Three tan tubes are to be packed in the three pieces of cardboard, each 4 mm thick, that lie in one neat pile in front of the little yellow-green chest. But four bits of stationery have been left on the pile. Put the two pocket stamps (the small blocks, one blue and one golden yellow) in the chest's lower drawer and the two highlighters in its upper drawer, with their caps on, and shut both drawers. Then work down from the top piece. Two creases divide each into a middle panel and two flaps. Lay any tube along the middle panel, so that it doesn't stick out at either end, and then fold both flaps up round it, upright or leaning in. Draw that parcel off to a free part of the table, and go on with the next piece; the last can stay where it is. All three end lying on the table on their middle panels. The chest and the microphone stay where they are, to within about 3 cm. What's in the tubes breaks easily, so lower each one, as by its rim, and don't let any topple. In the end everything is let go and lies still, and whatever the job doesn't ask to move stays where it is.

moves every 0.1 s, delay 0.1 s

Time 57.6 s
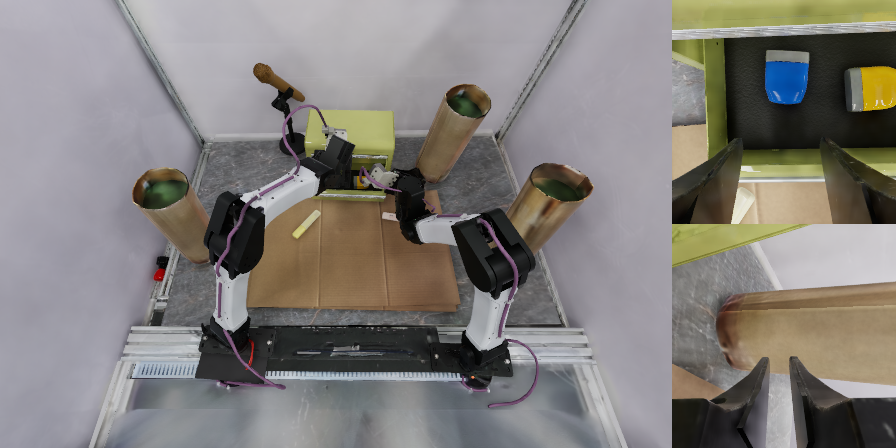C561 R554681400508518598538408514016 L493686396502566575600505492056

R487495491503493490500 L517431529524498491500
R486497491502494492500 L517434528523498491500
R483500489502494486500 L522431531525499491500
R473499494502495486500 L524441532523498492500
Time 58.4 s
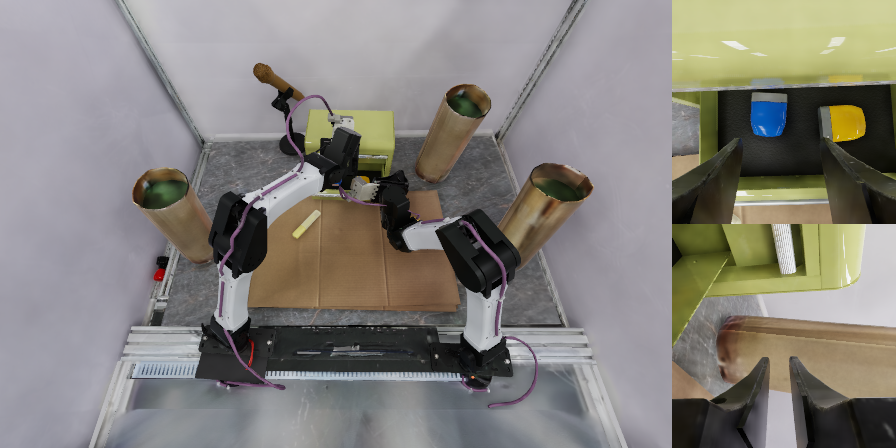C561 R537682397500514599516402514016 L499679403505557582600504491056

R459493504503502490500 L519471526514497494500
R474496503502503493500 L517465524515497493500
R473501503500503492500 L514461522515497493500
R471504503499502491500 L511462519515497493500
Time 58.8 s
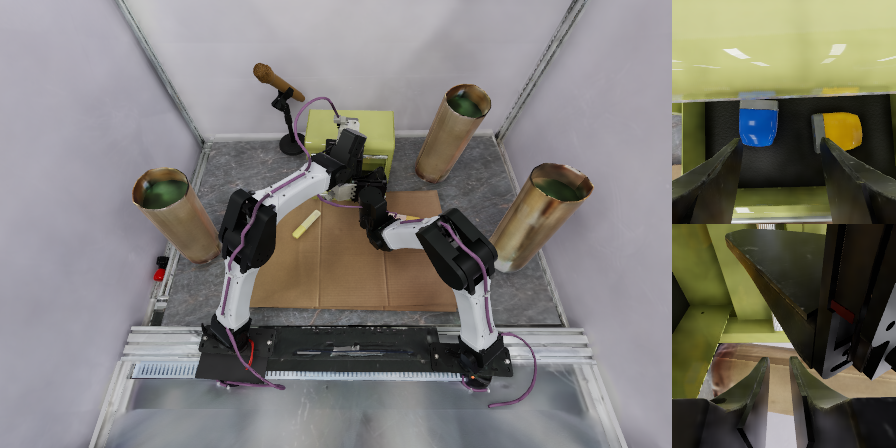C561 R525679398500509600509401509016 L502681405505557582600504491056

R462504505499502490500 L511462519515497493500
R465505503499500492500 L514463518514498492500
R460506508499497493500 L519465514513501491500
R455507511499494494500 L526468510511504490500
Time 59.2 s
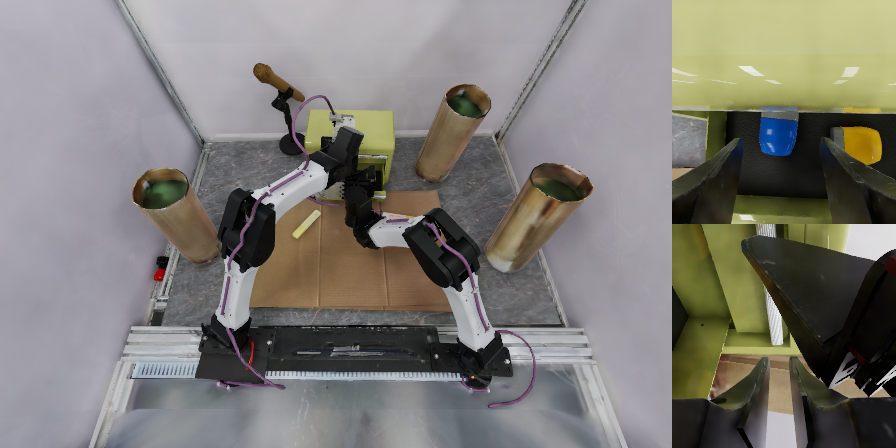C561 R518679400507507600504400506016 L498678408499553585600507497056

R453508514499493495500 L524474507509504492500
R461509513499495496500 L508483508506500495500
R477506509498497497500 L493491511504497497500
R486507511498498497500 L490496509503496499500
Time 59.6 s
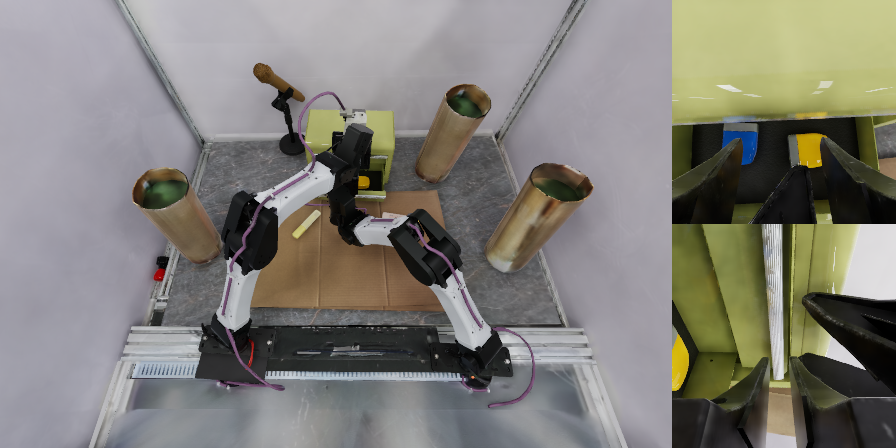C561 R506679404502505600502400505016 L508672407509547588600500490056

R491509512498498497500 L489499508501497500500
R491510515498498498500 L489501506500497501500
R494512515498499498500 L491502503
R494511513497498498500 L496502500
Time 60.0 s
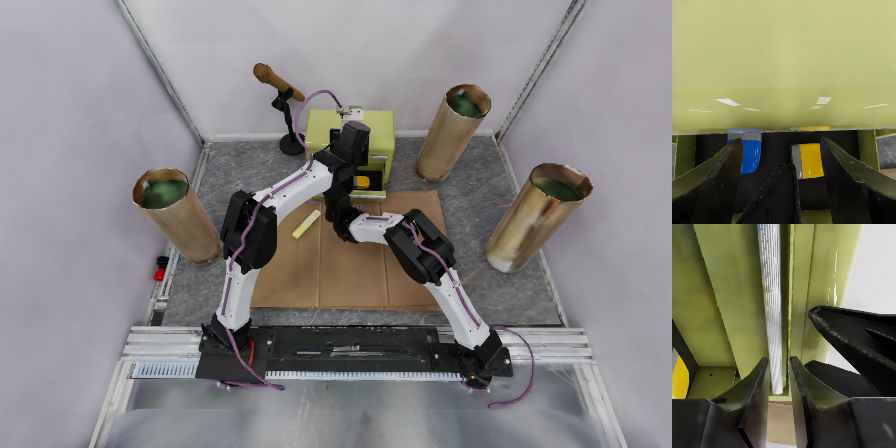C561 R503680406502505600502400505016 L506671409507546589600499492056

R496508509498498498500 L499502498
R499507510498498498500 L499502498
R501507512 L500502498
R501507514 L500502498
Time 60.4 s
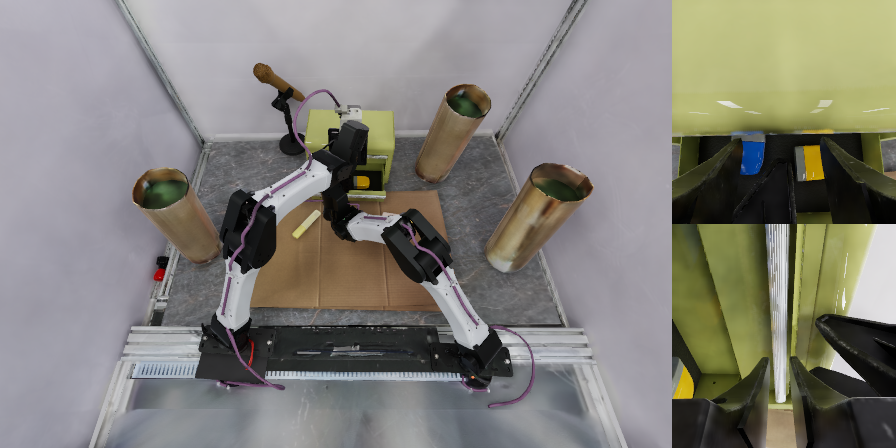C561 R502681408501504600501400504016 L505671410507546589600499493056

R503508513 L500502498
R502508510 L500502498
R502507508
R500507506
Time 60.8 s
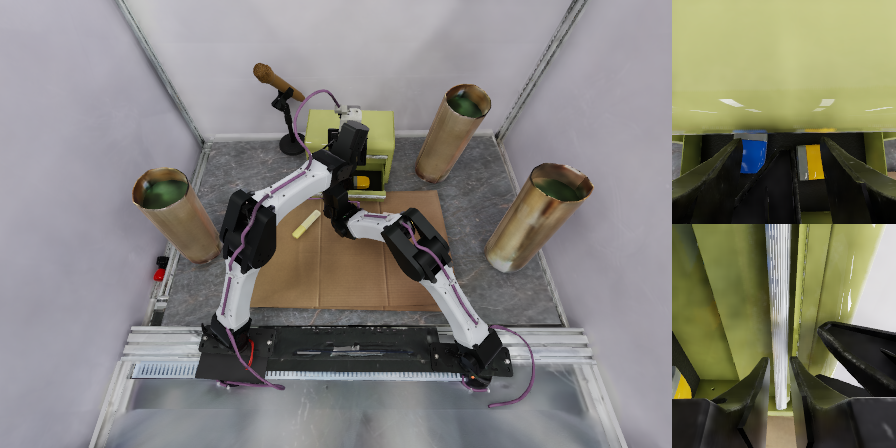C561 R502681410501505600501400505016 L505672409506546588600500493056

R500507506
R501507506
R501507506
R501506505
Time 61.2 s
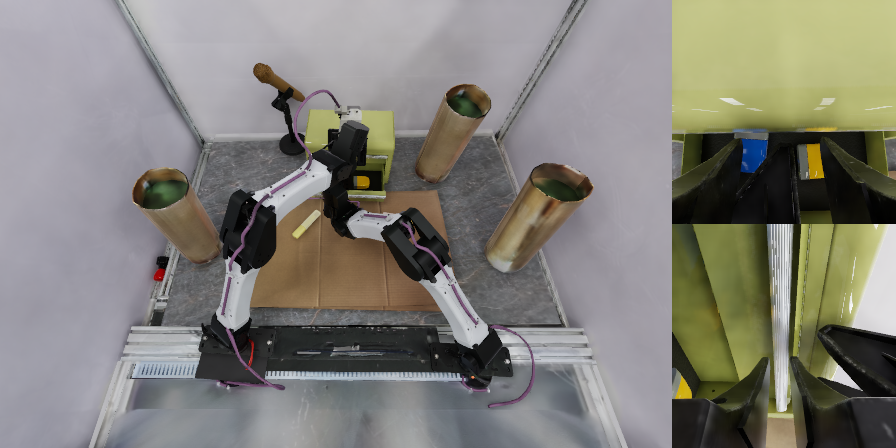C561 R502682410501505600501400505016 L505672409506546588600500493056

R502504503
R500502501
hold
hold
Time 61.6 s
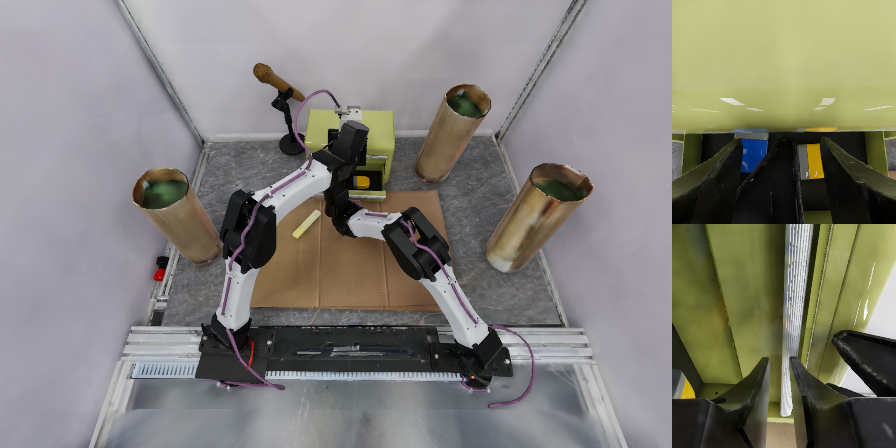C561 R503683411500507600499400507016 L505672409506546588600500493056

hold
R501500500501501501512
R503501500501501501512
R503501502501501501509
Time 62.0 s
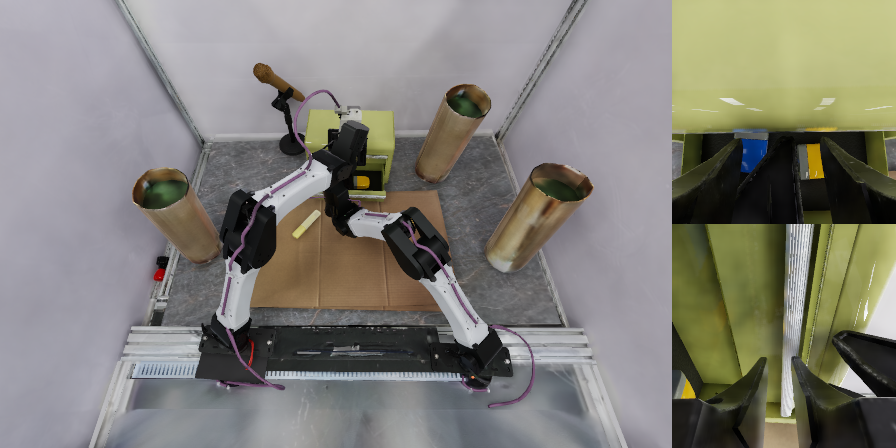C561 R503683411500507600499400507027 L505672409506546588600500493056

R503500505
R503498507
R503496509
R504496507
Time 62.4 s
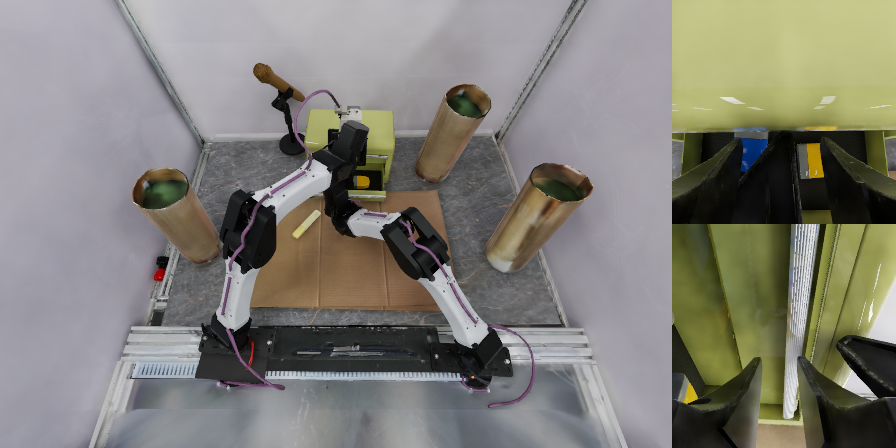C561 R502683412500506600500400506028 L505672409506546588600500493056

R505497506
R506499504
R504501502
R502501501
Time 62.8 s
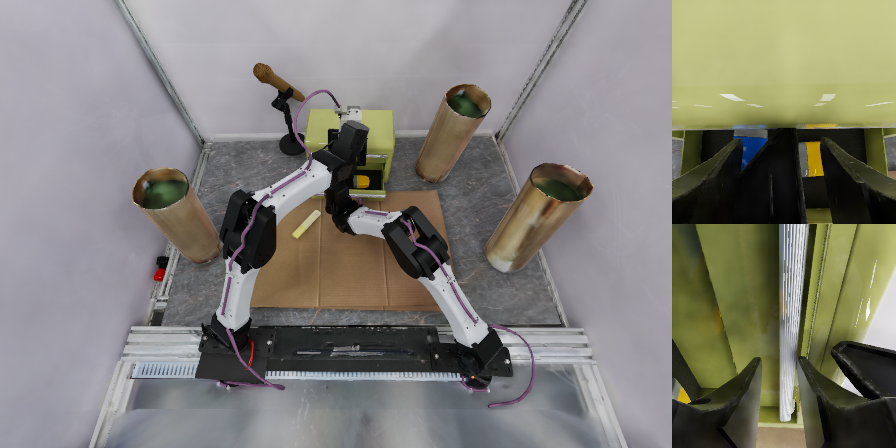C561 R503682414501506600500400506028 L505672409506546588600500493056

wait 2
R500500503 L501501502
R500500505 L502503505
R501500507 L503504507
R502500507 L504504508
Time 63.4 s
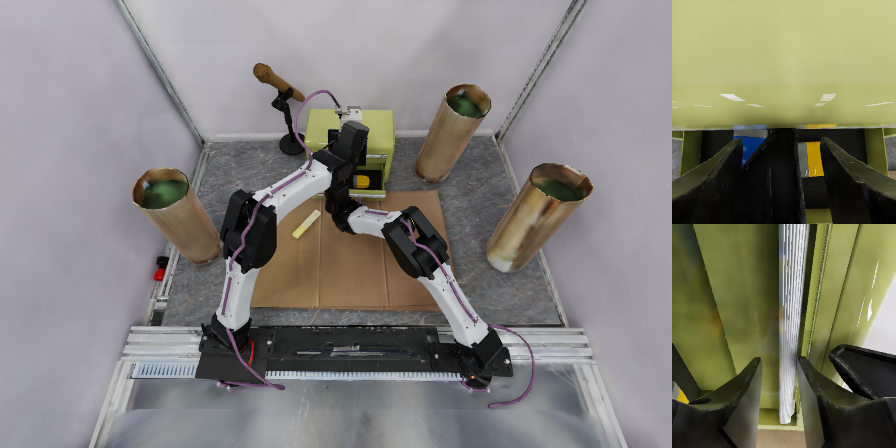C561 R503682415501506600500400506028 L505673410506547588600500493056

R502499504499500499493 L504501506
R501497502499500499493 L502498504
R502497502499500499492 L501498502
R502498501 L501498502
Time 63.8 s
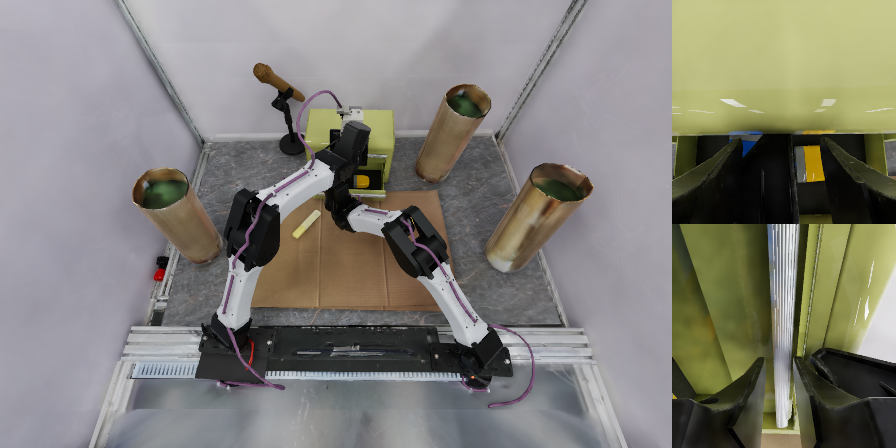C561 R503681416501505600501400505021 L506674411506547588600500493056

R502499501499500499479 L501498502
R502500501498500499481 L501499502
R502502501498500499487
R502501500498500499488
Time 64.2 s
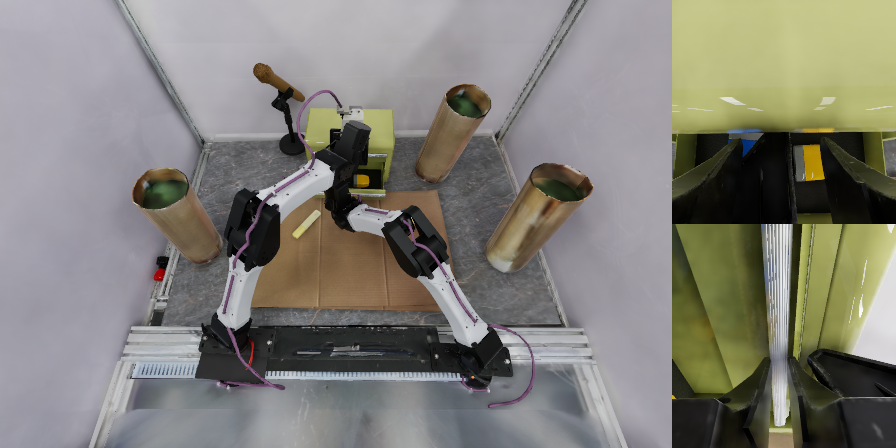C561 R503681416501505600501400505013 L506673411506546588600500493056

R503501500498500499488
R503501500
R502501500
R502501500
R502501500
R502501500
R502501500
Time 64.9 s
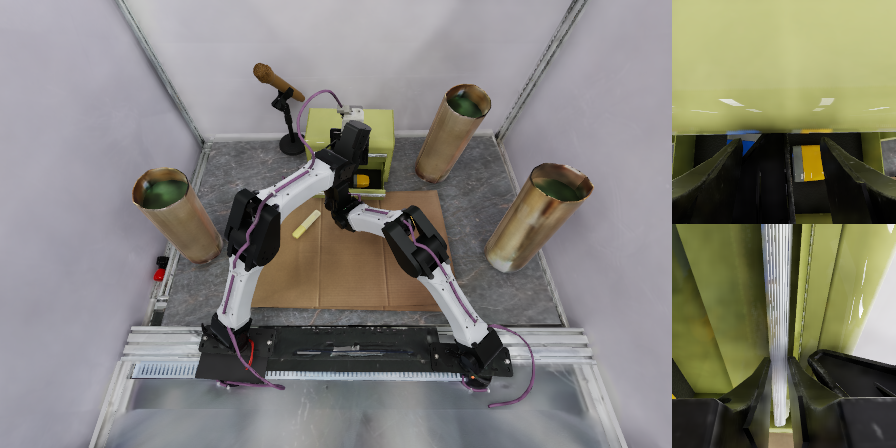C561 R503681416501505600501400505013 L506673411506546588600500493056

R502501500
R502501500
R502501500
R502501500
